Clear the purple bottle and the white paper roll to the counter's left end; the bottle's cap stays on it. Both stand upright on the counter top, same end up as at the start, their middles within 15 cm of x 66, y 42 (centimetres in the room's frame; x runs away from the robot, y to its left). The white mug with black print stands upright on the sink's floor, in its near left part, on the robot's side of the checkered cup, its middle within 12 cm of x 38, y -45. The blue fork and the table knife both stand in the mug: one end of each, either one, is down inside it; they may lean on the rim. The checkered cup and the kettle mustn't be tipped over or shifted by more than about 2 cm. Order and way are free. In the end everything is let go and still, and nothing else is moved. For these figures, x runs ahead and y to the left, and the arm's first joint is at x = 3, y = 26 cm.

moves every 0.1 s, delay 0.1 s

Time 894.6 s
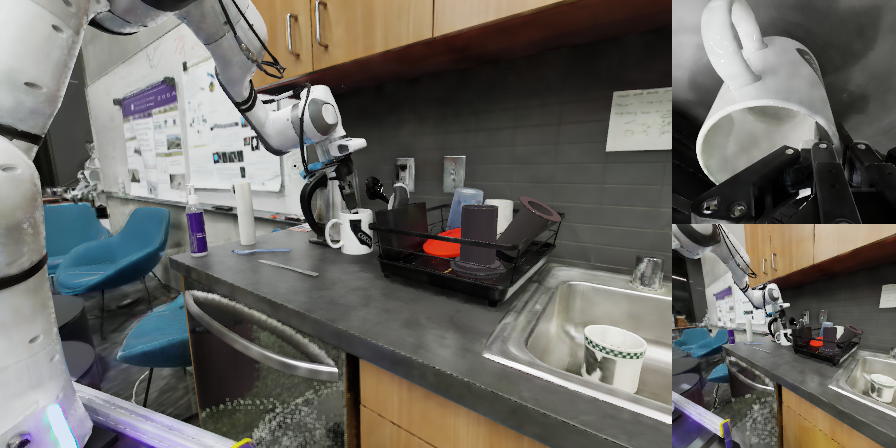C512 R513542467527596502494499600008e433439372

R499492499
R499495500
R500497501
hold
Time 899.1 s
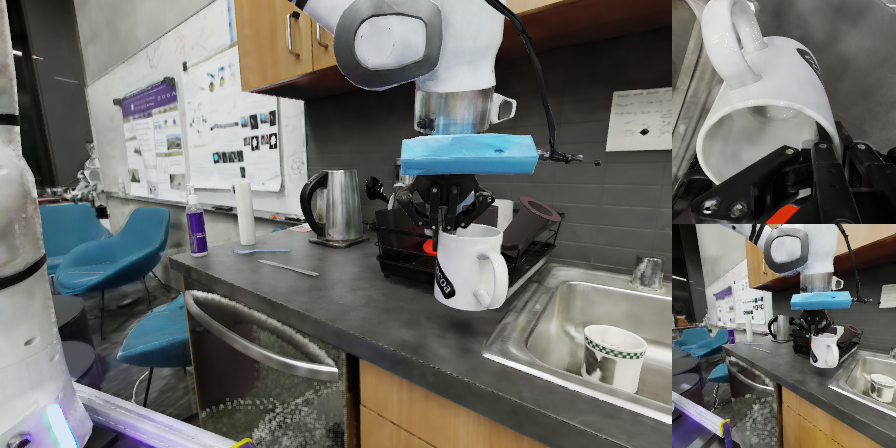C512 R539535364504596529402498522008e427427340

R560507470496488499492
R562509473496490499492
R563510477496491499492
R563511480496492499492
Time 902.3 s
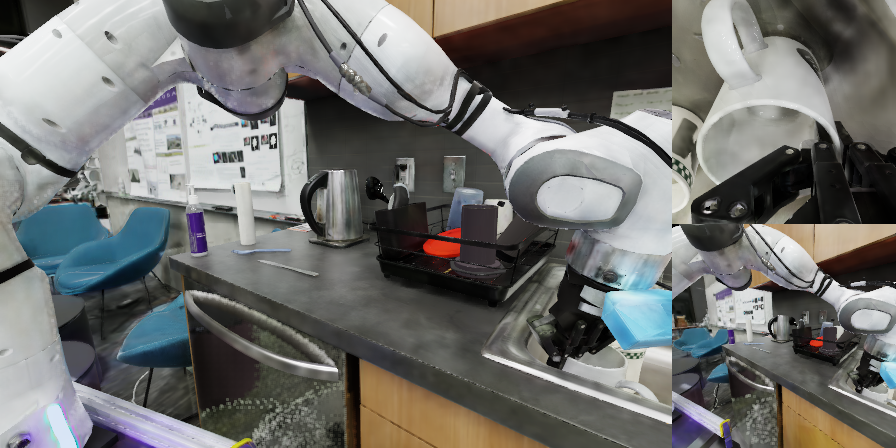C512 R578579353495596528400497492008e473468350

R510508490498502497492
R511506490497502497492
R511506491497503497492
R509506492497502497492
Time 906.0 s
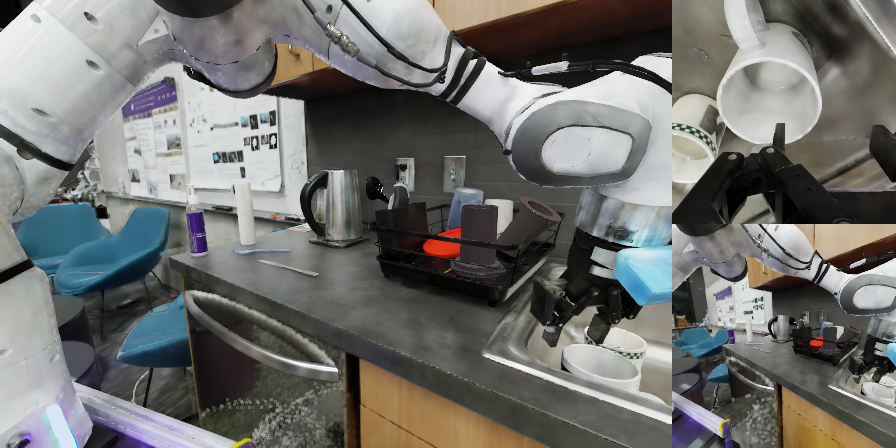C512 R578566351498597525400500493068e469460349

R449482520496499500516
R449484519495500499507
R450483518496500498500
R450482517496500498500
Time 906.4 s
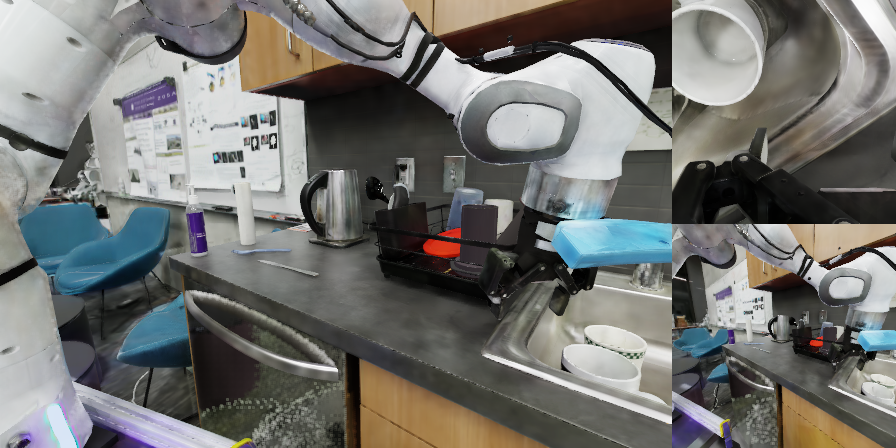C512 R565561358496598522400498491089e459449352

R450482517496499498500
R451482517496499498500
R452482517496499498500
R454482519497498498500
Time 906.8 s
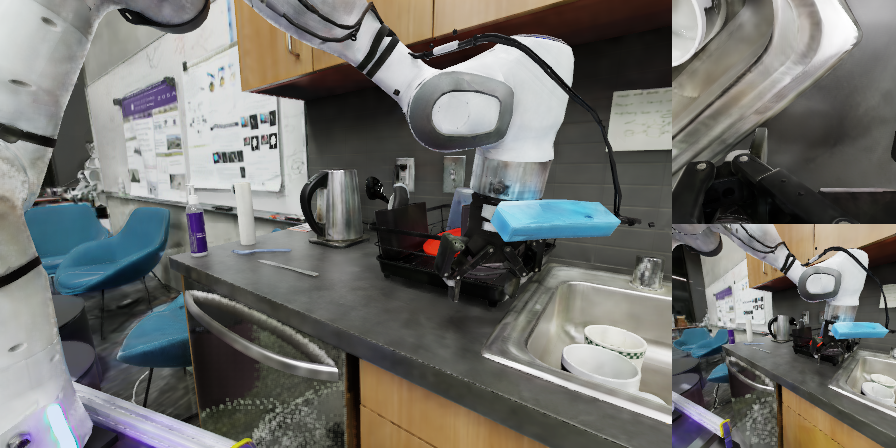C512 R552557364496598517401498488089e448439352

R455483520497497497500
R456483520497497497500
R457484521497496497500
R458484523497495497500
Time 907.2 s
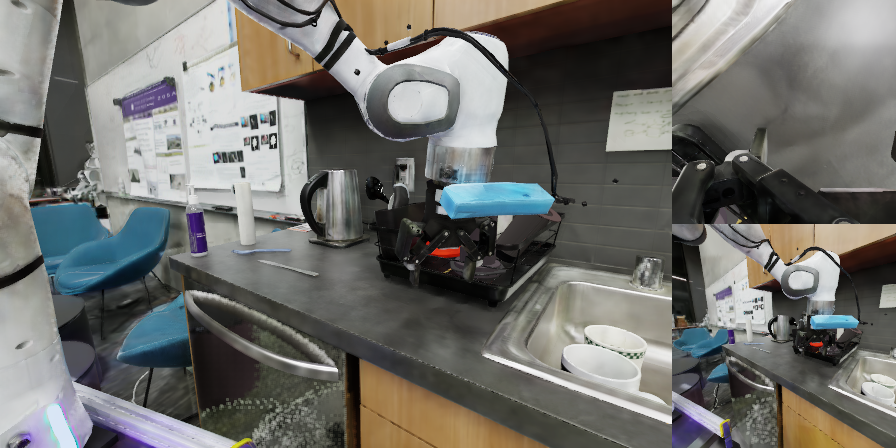C512 R539553371495599513401498483089e438432350

R459484524497495497500
R461485526497494497500
R462486528498493497500
R463487529498492497500
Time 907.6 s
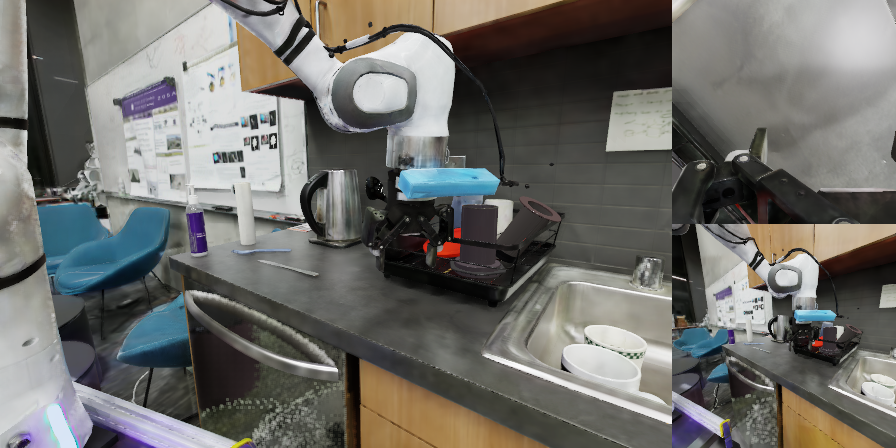C512 R526549379495600508403497476089e428428346

R464488530498491497500
R466488532497490497500
R467489533497489497500
R469490534497488496500
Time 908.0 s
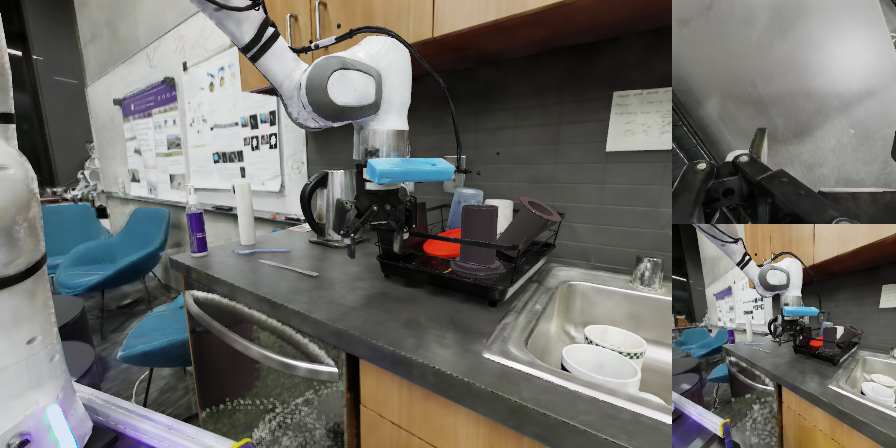C512 R515546388496600503406498465089e422425343

R469491535498487497500
R470492535498487497500
R472492536497486497500
R473493537497485497500
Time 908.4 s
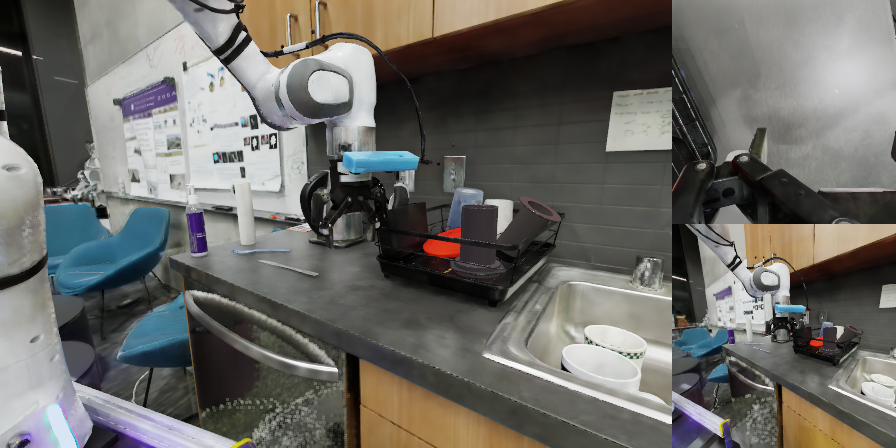C512 R505544399499600499413499451089e418424341

R474494538497484497500
R474495538497484498500
R474495538497484498500
R475495538496484498500
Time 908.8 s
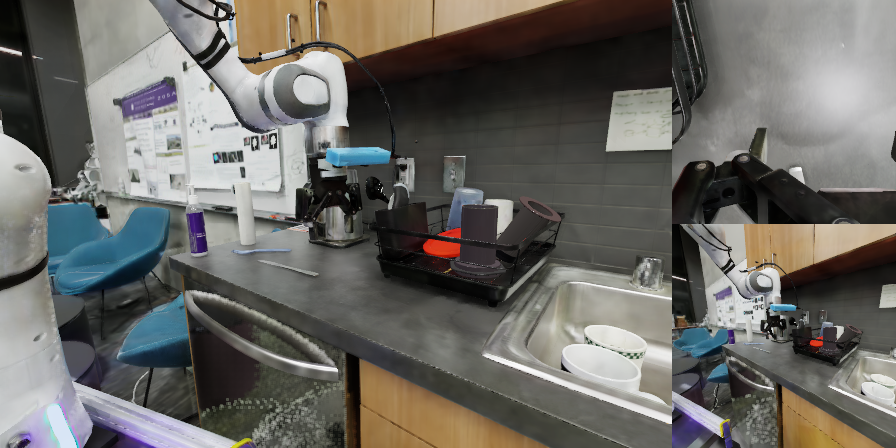C512 R496543411504600496423500436089e415424342

R476495539496483497500
R477495539496484497500
R477495540496484497500
R478496541496485497500
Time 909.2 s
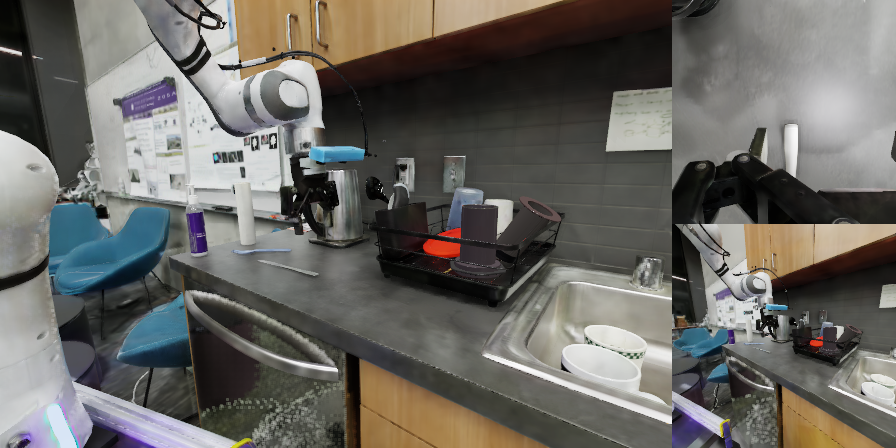C512 R487542422509599494436501423089e414424344

R479498541496485498500
R479500542496486498500
R480502543496486498500
R480503544496486497500
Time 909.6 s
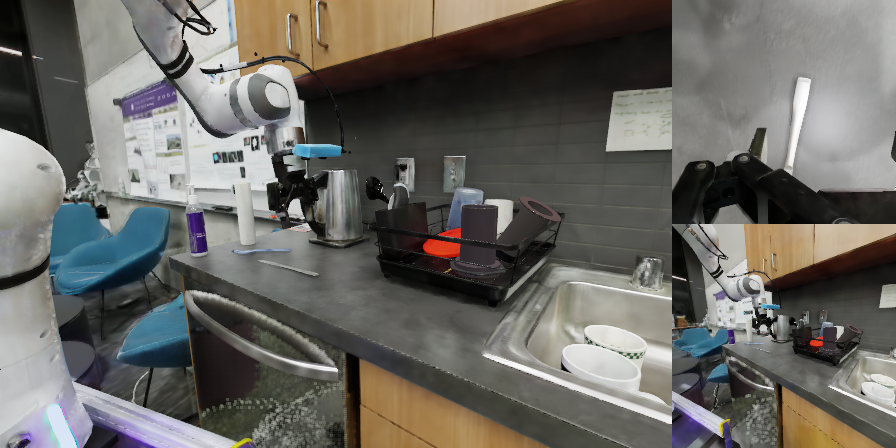C512 R478540433514599493449501414089e412424347

R479504544496486497500
R479504544497487497500
R478505545497488497500
R478505545497488497500
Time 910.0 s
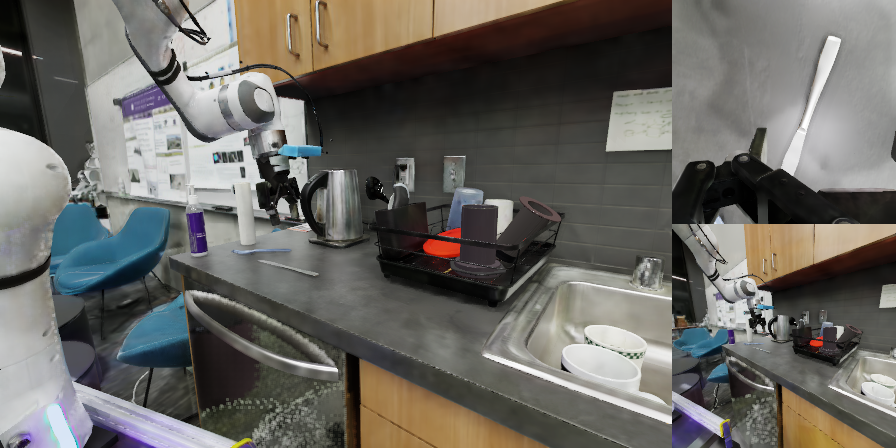C512 R469541444519598494464501407089e412425351

R478505546497489497500
R478506546497490497500
R477507546497490497500
R477507545497490497500
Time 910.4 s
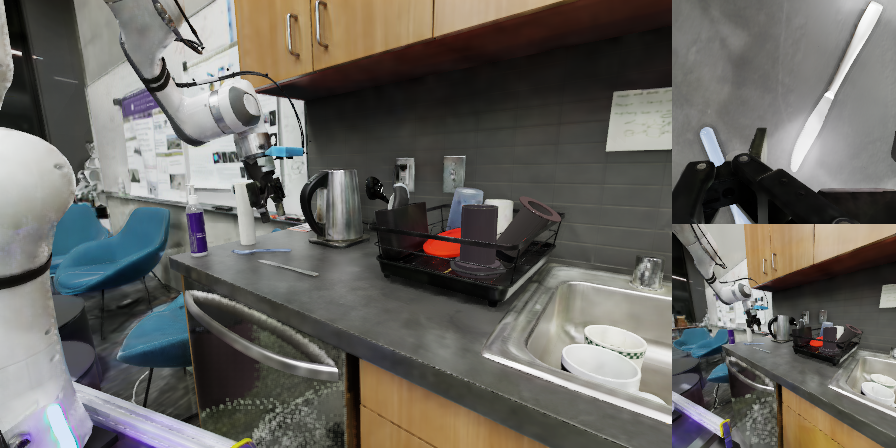C512 R460541456523597496477501403089e411426356

R476508545497491496500
R476509545497491496500
R476510545498491496500
R477514543498491497500
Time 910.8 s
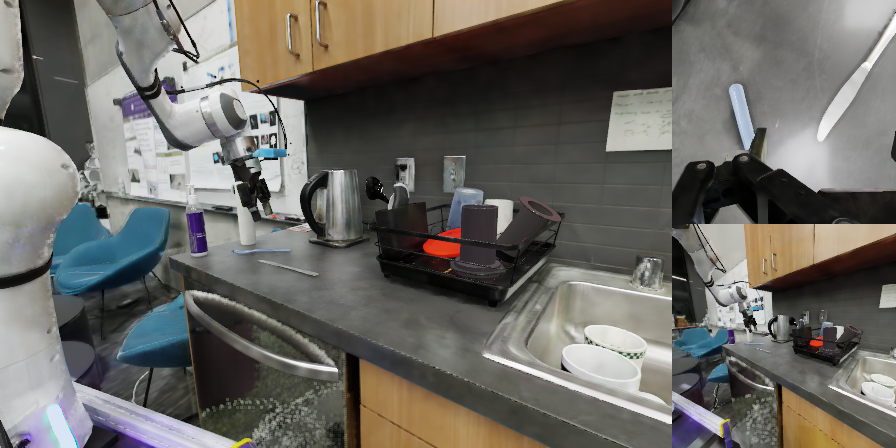C512 R450542467528596498489501401089e410428363

R481516539498491497500
R485517535498493497500
R489517531498494498500
R491515527499495498500
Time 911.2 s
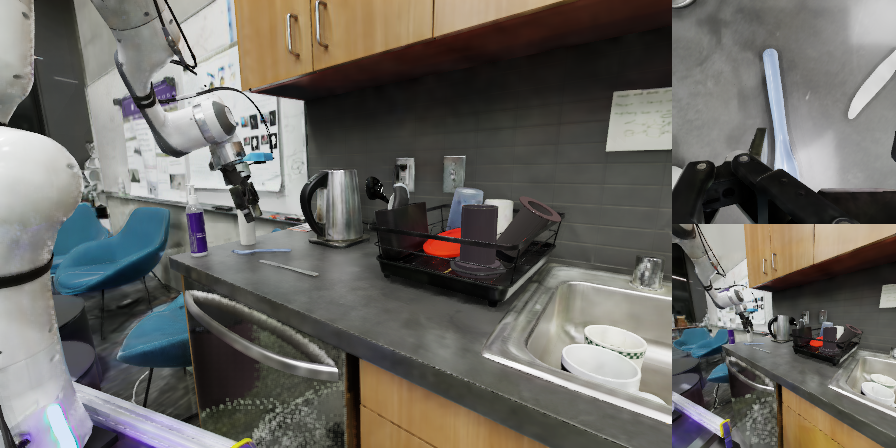C512 R443544476532595500500500400089e410431369

R495512522499497499500
R498513518500498499500
R500514515500498499500
R500515513
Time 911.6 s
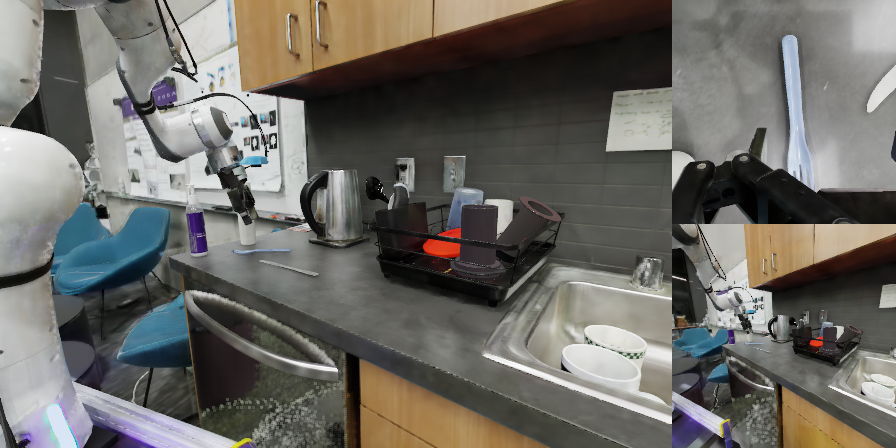C512 R440546479533594501505500400089e410432372

R499516513500498500500
R499516514500498500500
R499516514501497500500
R500514513
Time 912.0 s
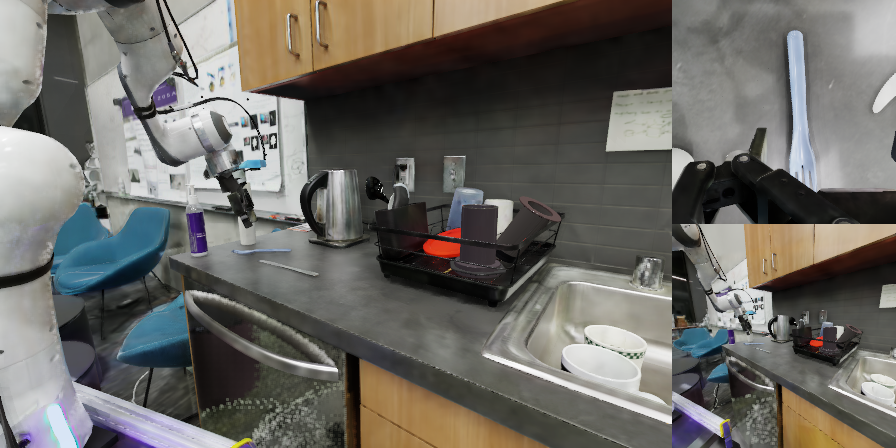C512 R439549480534594502508499400089e410433374

R501511512
R501509510
R502508509
R502507509
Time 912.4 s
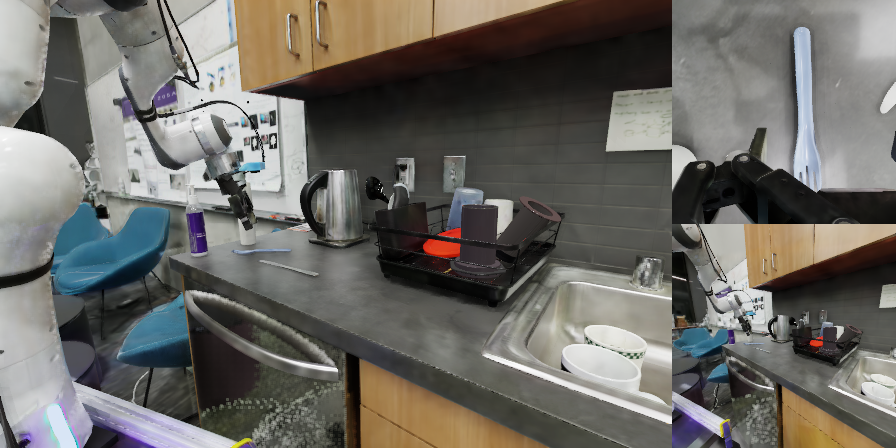C512 R439550481534594503509500400089e410434375

R502507509
R502507508
R502505506
R502503504
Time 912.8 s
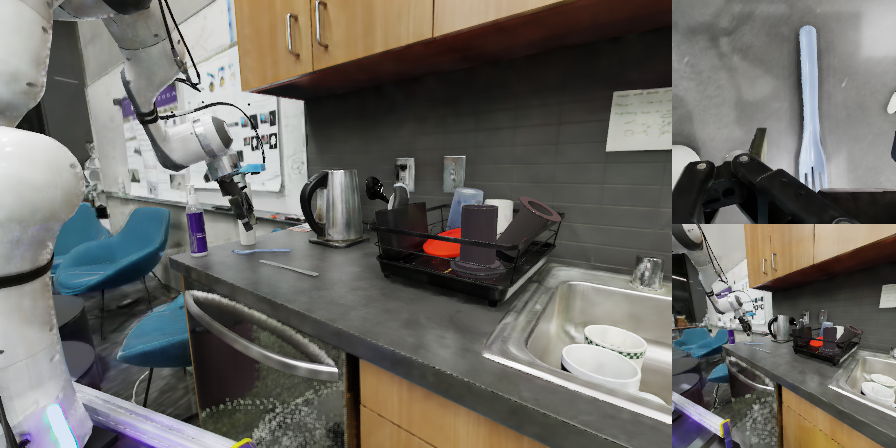C512 R439551483534594503509500400089e410435376

R501501502
hold
R499498499
R499498498
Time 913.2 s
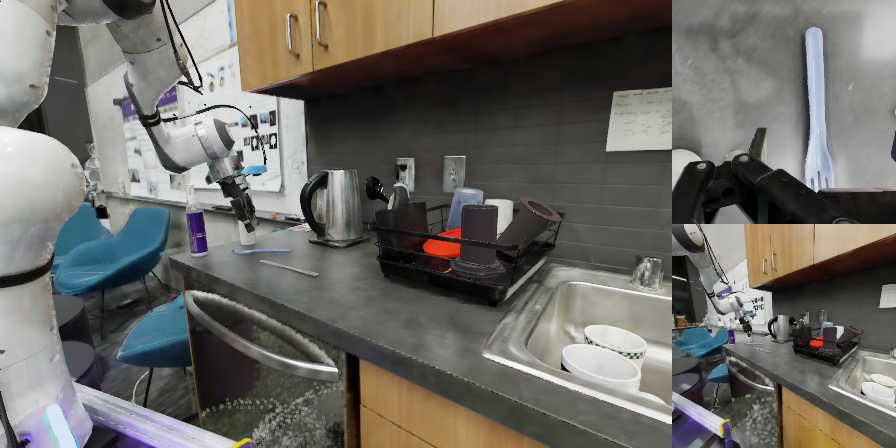C512 R440552484534594503509500400089e410436377

R499499498
R499499497
R499499497
R499499497
R499499497
R499499497
R500514498499498503460
R500529498499497506460
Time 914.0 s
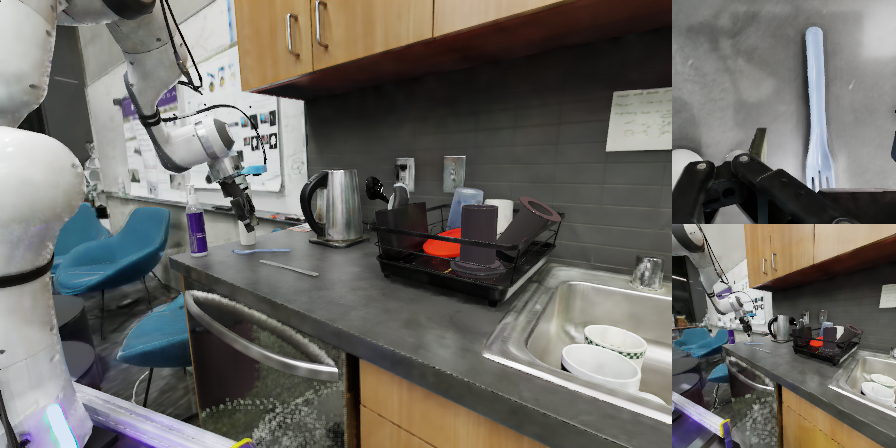C512 R439552484534594503509500400088e410436377

R501539498499495507460
R503540500499495506464
R503536501499496505474
R501526502499497504483
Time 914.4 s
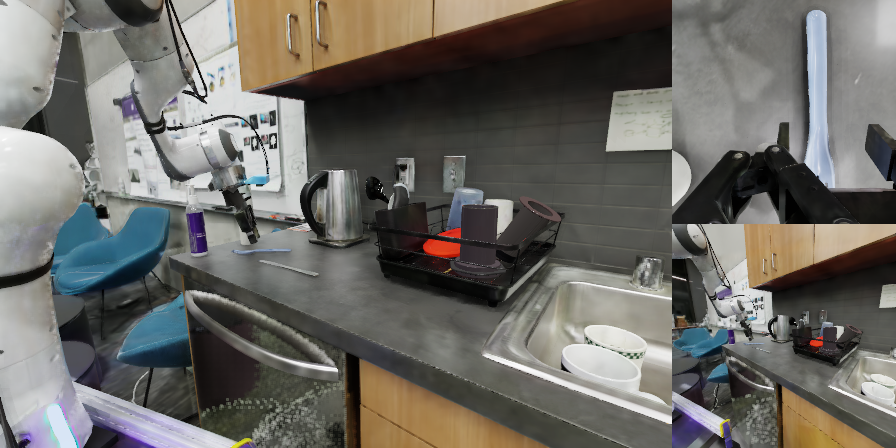C512 R440560483529596503511500401054e412437380

R499519502500497503492
R499513503500497502500
R499510503500498502500
R499509502
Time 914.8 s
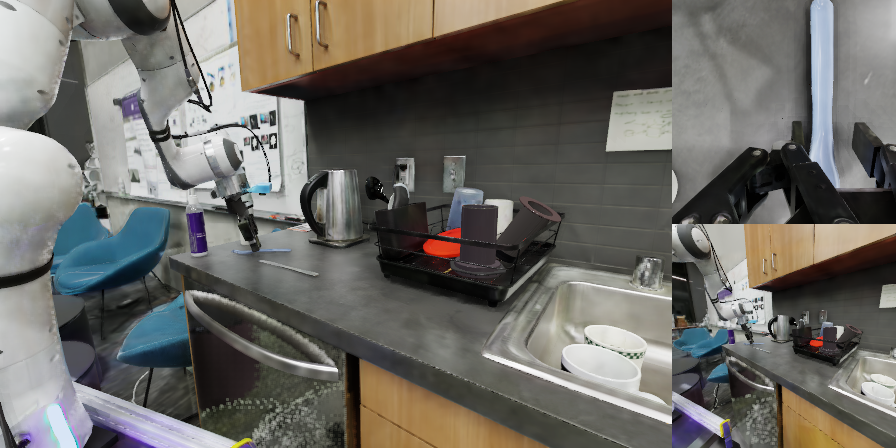C512 R440565483527596503512499401041e413439382

R500509502
R500508503
R500508503
R499507503
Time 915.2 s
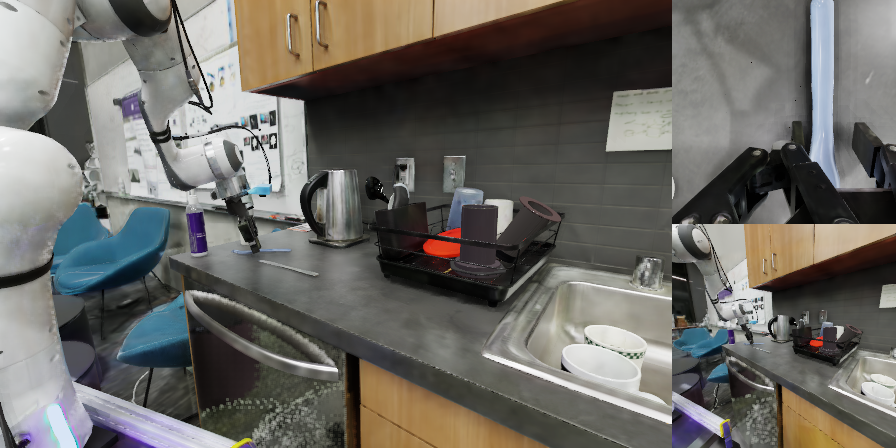C512 R440566483527596503512499401041e413440382

R499506503
R499506503500498501460
R500505503500498501460
R500505503500498501461
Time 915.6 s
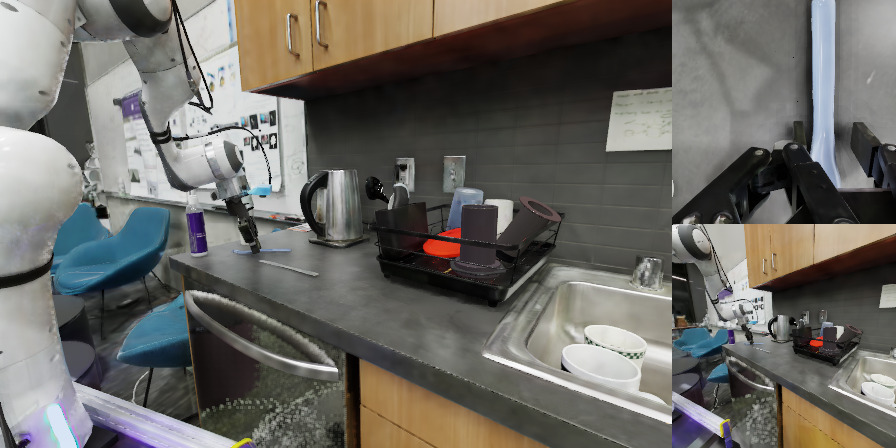C512 R440567483527596503513499401035e413440383

R500503502500498501470
R500502502500499501479
R500501501500500500483
R500501501500500500483
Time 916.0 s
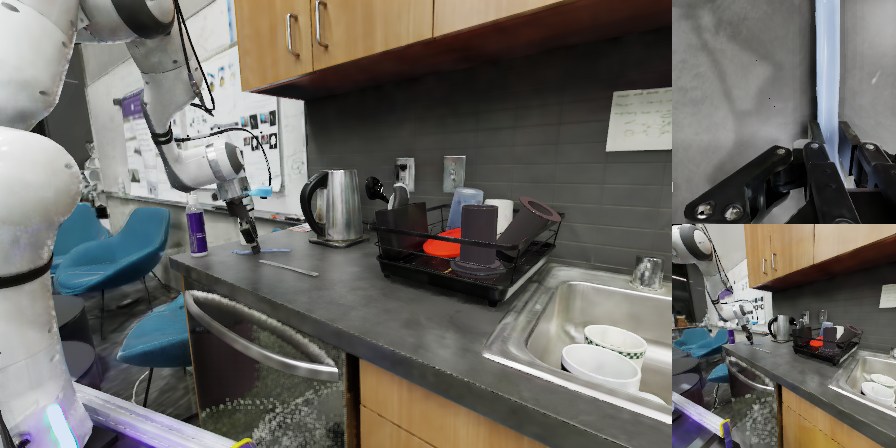C512 R440568483526597503514500401017e414440383

R500501501500500500483
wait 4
R500494500
R500487500
R500473500
R500460499
R500463496
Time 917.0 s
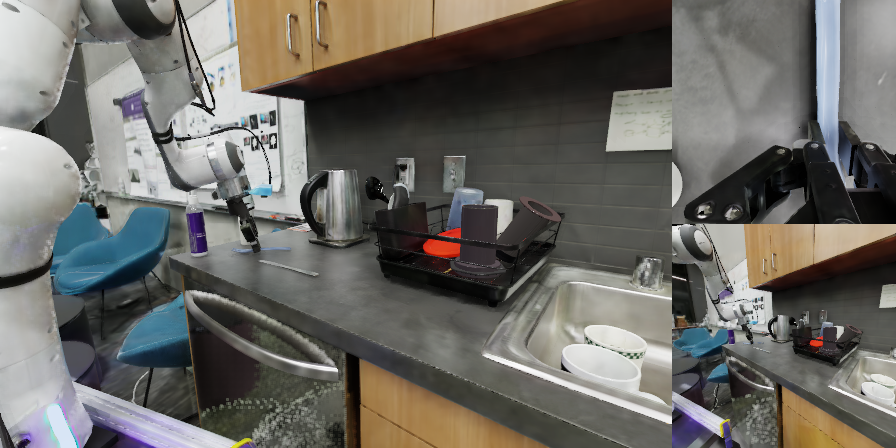C512 R440566485525597504515501401017e414440383

R500469492
R499479490
R499486489
R499490489
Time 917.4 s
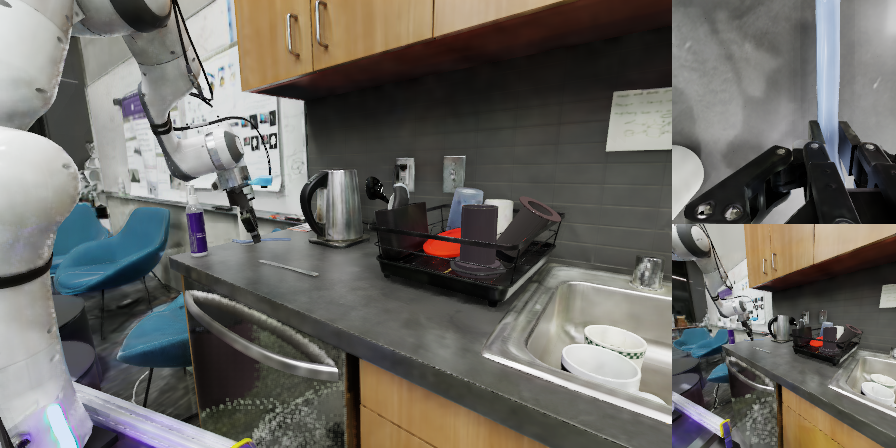C512 R440560486525597505515501401017e414439381

R499490489
R499490491
R499491492
R499495494
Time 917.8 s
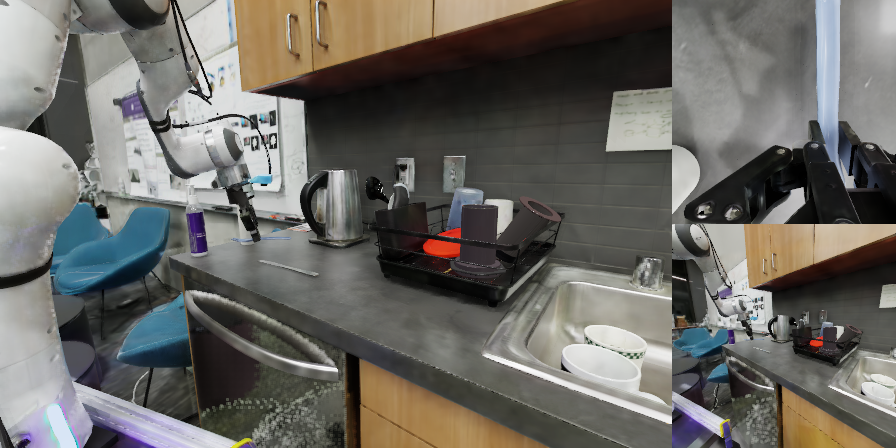C512 R440558485526597504514500401017e413438380

R499499495
R499501497
R500502500
R500502502
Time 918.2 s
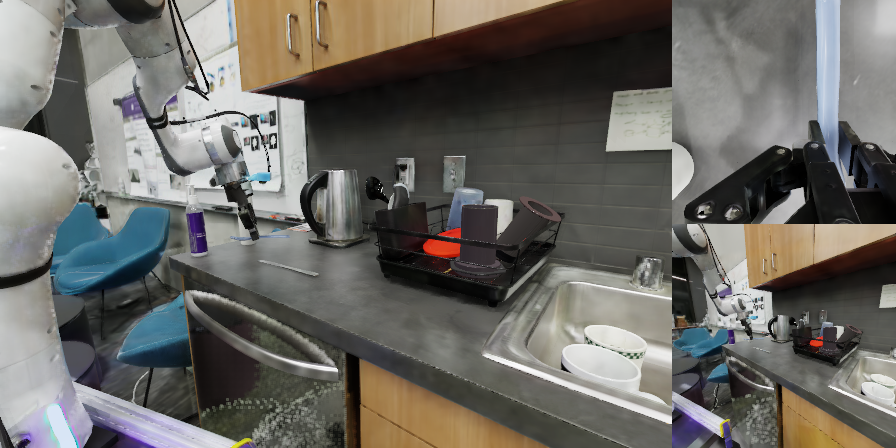C512 R440557483526597503514499401017e413437378

R500501503
R500501503
R500501503
R500501503
R500501503
R500501503
R500501503
R508498490500508502490
R516496478500516505490
R524492466500523507490
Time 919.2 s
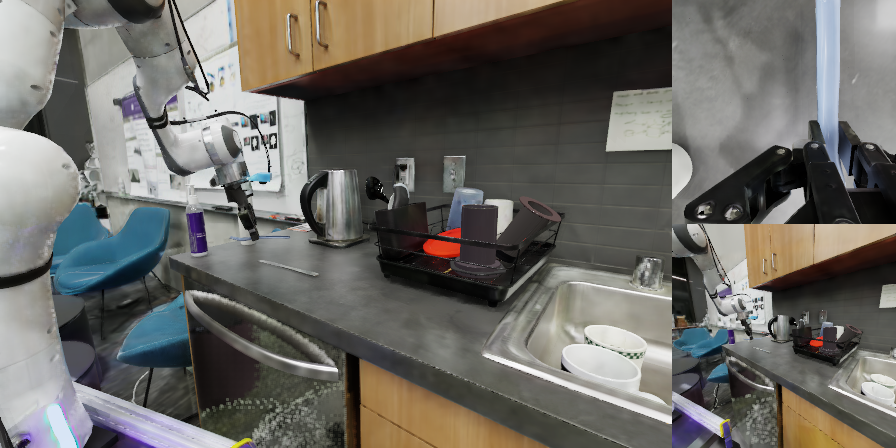C512 R440557482524597502512500401017e413436378

R528489457500526507490
R527486451500527507490
R525485449500527506490
R523485448500526506490
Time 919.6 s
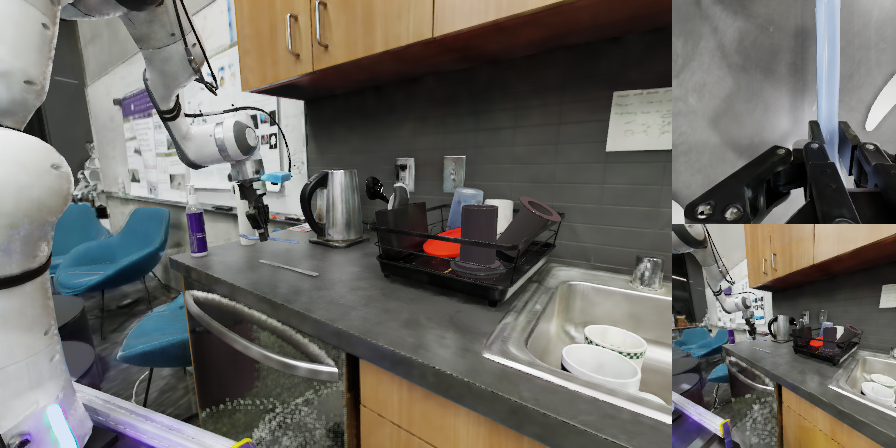C512 R449556474516599499489501401017e416434373

R522485447501525506490
R522486448501523507490
R522486448502522507490
R523486449502521506490
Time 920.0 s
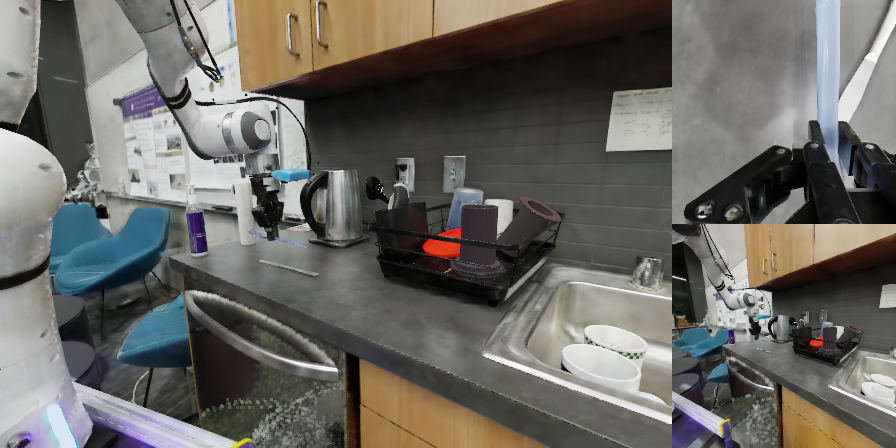C512 R457553462507600498466500406017e417430366

R523486449502519506490
R523485450503517506490
R523485452503515506490
R523485452504514506490
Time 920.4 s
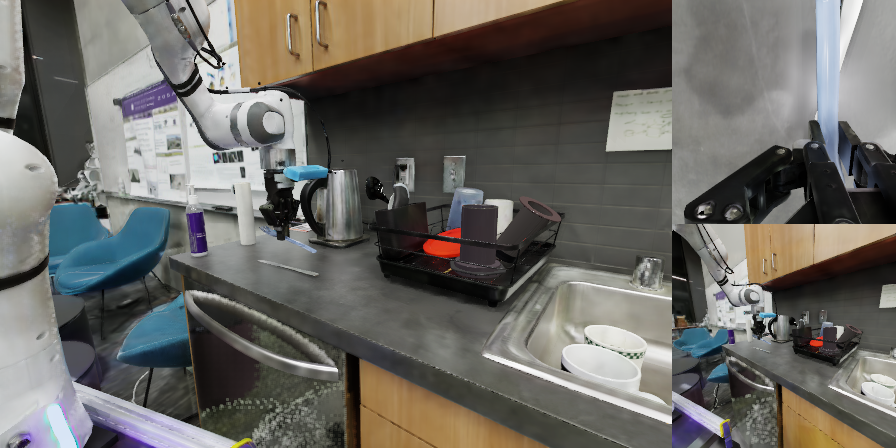C512 R466550450501600500448500414017e417427358

R523485453504513507490
R523485453504512507490
R523485454504511507490
R522485455504510506490
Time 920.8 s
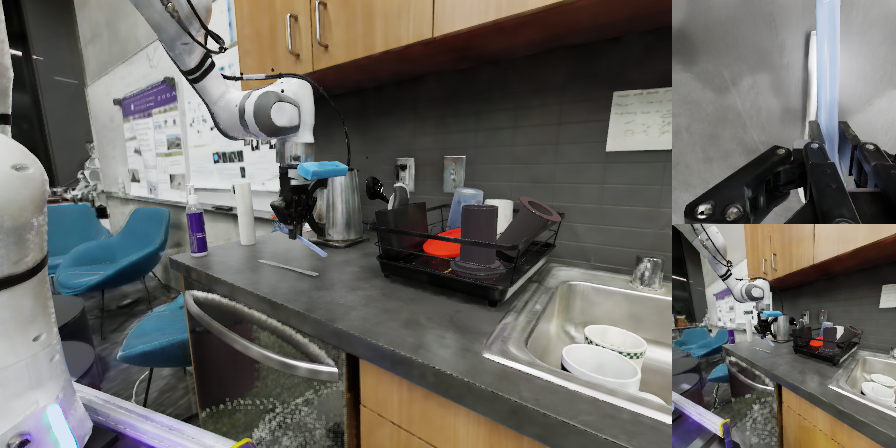C512 R476547438495600505437501423017e416425351

R522485456505510506490
R522485456505509506490
R522485456505509507490
R522485457505509507490
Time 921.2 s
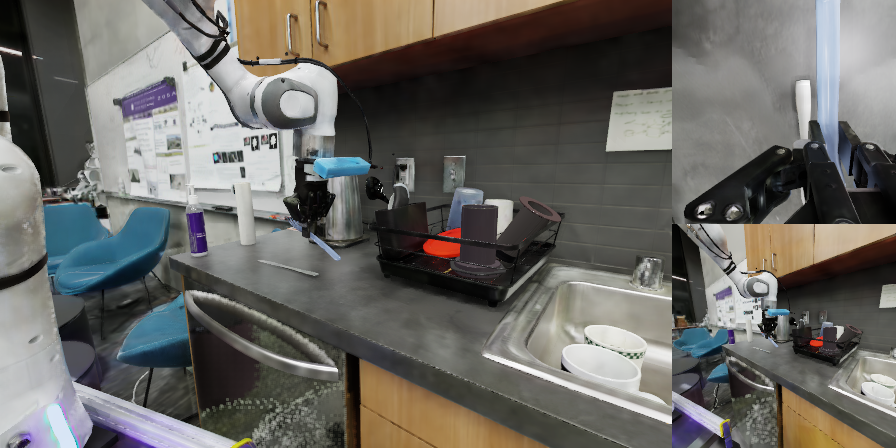C512 R485543427490599511428501430017e416424346

R523485458506508506490
R523485459506508506490
R523485460506507506490
R524485461506507506490
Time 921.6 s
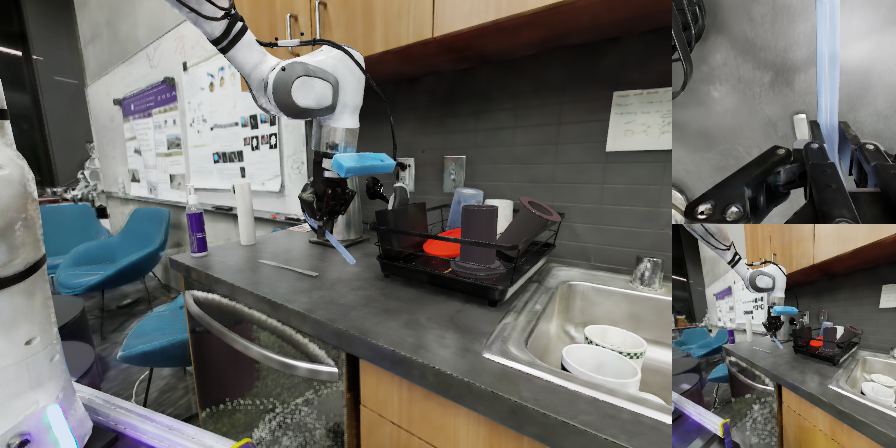C512 R494540415487597518422501438017e416424342

R525484462506507506490
R527484463506506506490
R528483464507506506490
R530484465507506505490
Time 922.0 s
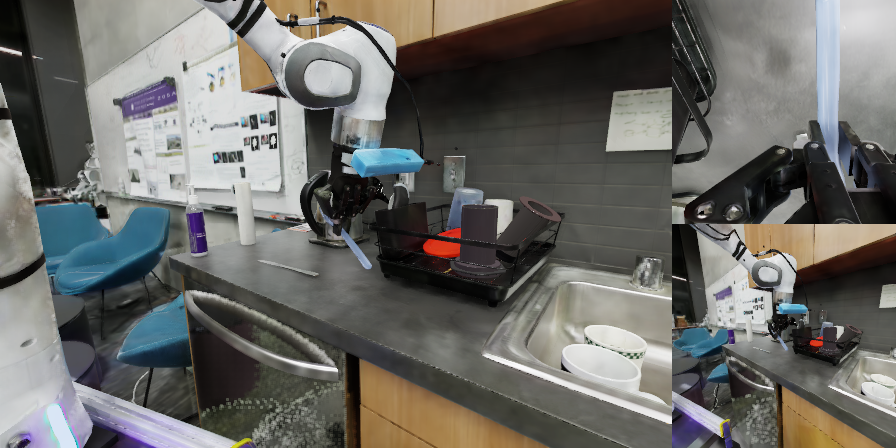C512 R503537404484595525417501444017e417424339

R532486465507507505490
R534489466506507506490
R535491467506507506490
R538493468506507506490
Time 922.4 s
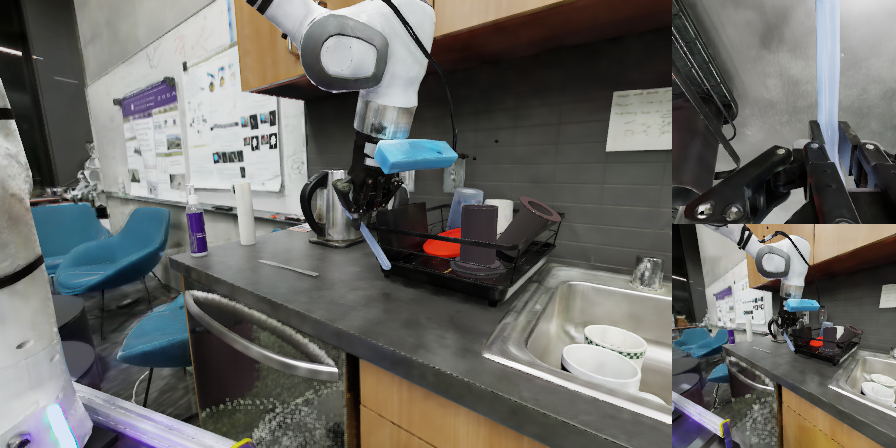C512 R512532393483592534413502452017e419424337

R540495469506507506490
R541496469506507506490
R543498470507508505490
R545499471507508505490
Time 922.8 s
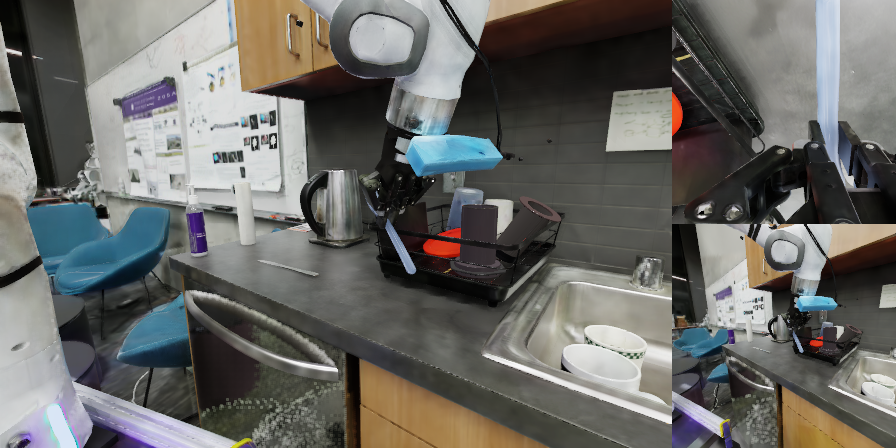C512 R522529384483589543408502460017e425425338

R545499471507508505490
R547501472507509505490
R548502474507509504490
R549503475507509504490
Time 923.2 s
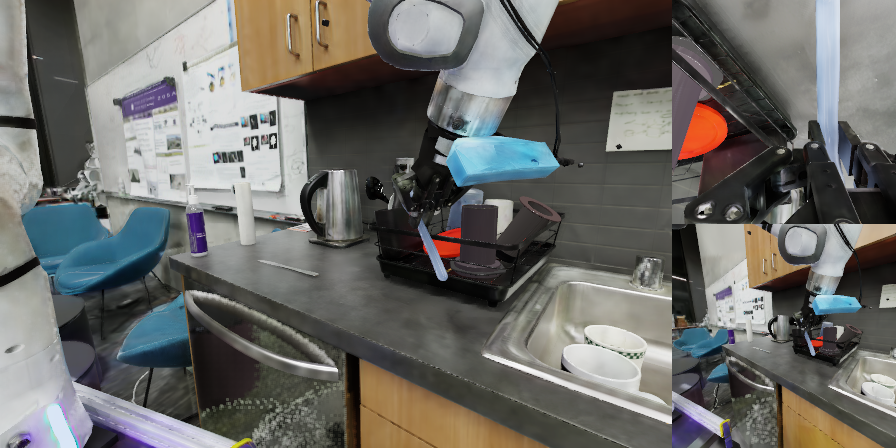C512 R535528376486584552404502470017e433429340

R549505476507510504490
R550507478507510504490
R550508479507510504490
R551510481507510503490
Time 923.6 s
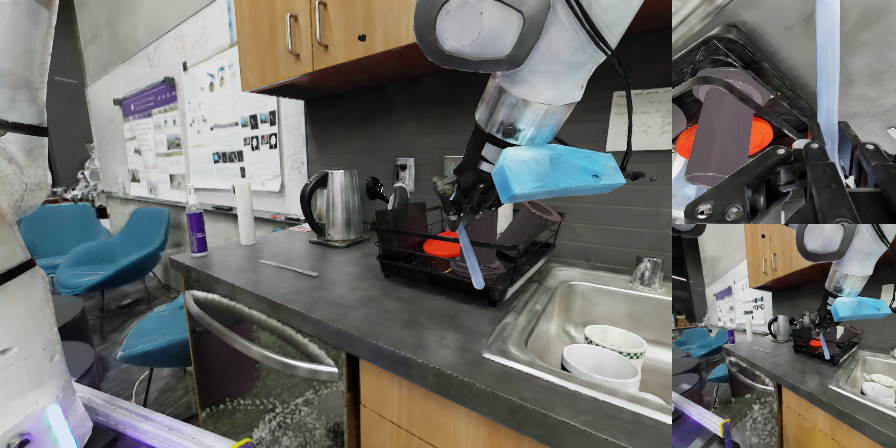C512 R548529370491579561401502483017e443434341

R552511483507511503490
R552513485507511503490
R552514488507511503490
R552515490507512504490
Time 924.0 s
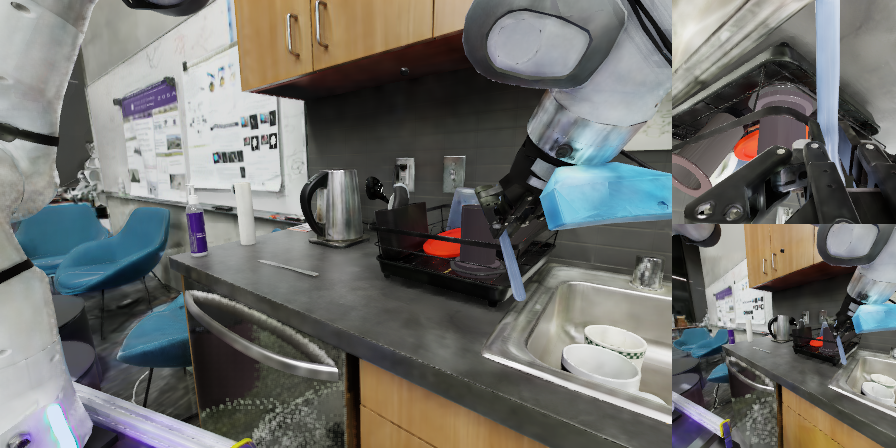C512 R562531365499573568400503496017e453441340

R552516492507513504490
R551519493507514504490
R551521494507515503490
R552523493507516502490
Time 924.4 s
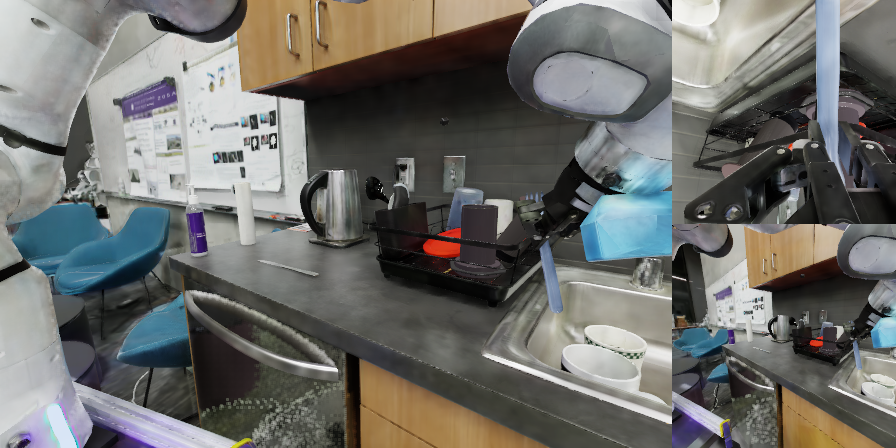C512 R576534363509567574400503509017e461448339

R549528493507518502490
R546532492507519501490
R533536491506517501490
R522539491505515501490
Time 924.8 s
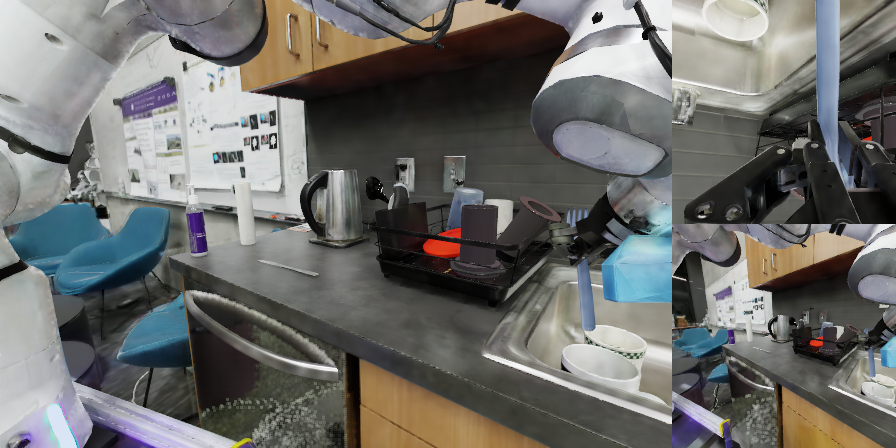C512 R589541360523560577404502527017e467455337

R511539491503509501490
R504539492501505501490
R499538492
R498534493
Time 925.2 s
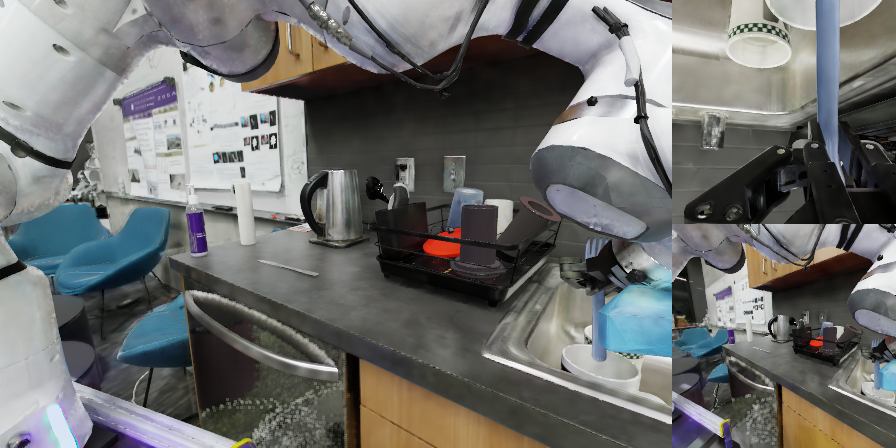C512 R593552358530557576407500537017e471460336

R498529495
R498525496
R499521497
R499519498
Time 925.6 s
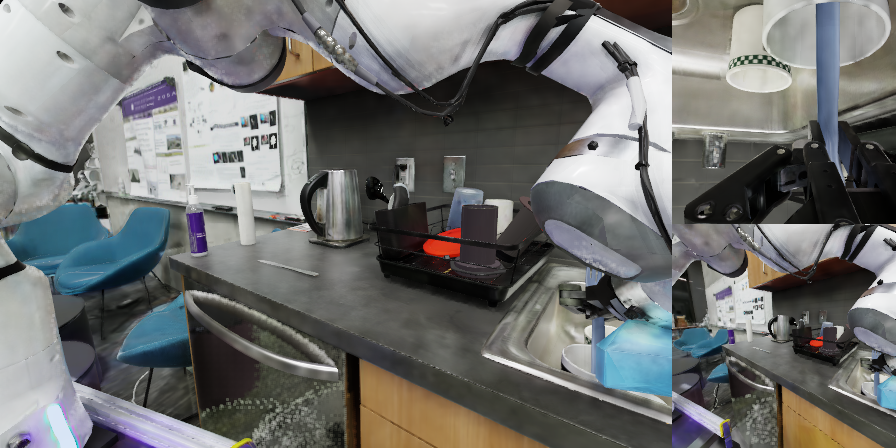C512 R592559356530557576407499538017e473463335

R500516498
R500516498
R500515498
R500515498
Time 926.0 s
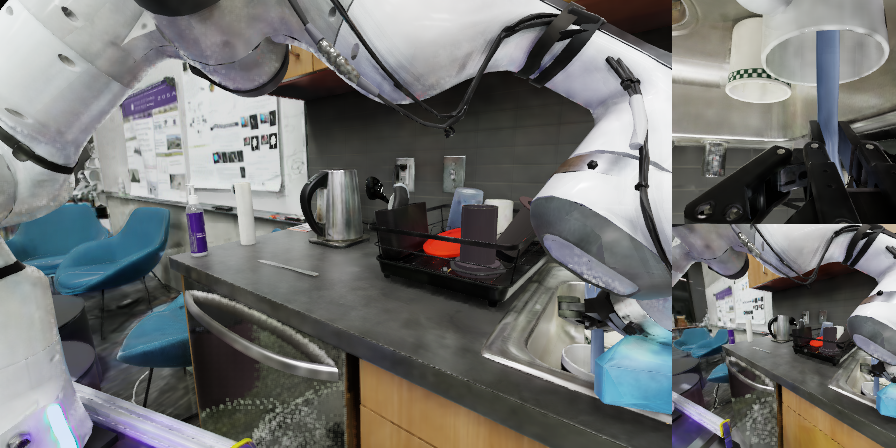C512 R591563355530557576407499538017e473465335

R501513499
R501512499
R501509500
R502508500
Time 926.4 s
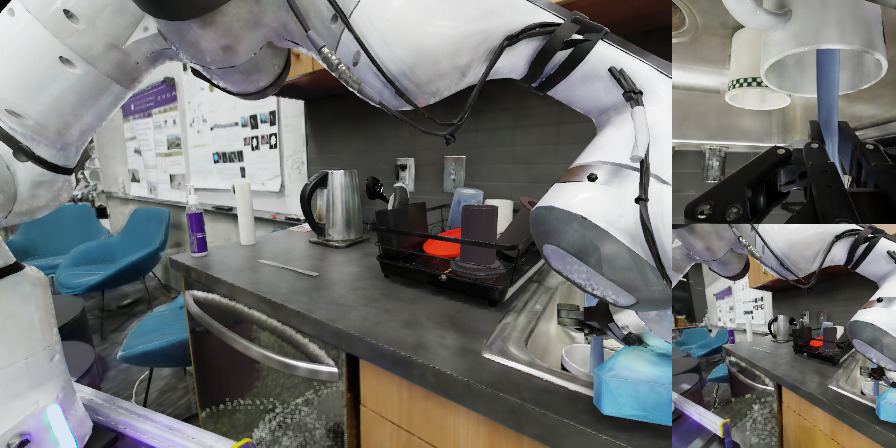C512 R591565354530557576407499538017e474466335

R502507500
R502506501
R502506501
R502506501
R502506500
R502505500
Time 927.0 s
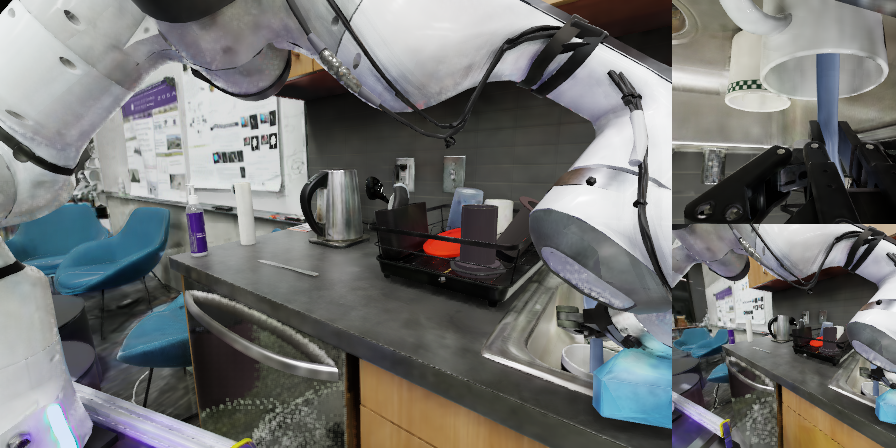C512 R591566354531557576407500538017e474466335

R502503500
hold
hold
hold
